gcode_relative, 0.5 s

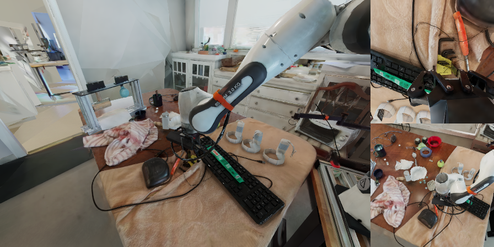R 618 94 22, -11 1 -99, 98 -15 -11, 51. Camera 389 539 522, 45 -73 -51, -85 -52 -1

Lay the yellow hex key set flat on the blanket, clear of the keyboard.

G91 G1 X-1.8 Y22.9 Z53.3 A-0.8 B-4.5 C0.2 S11.4
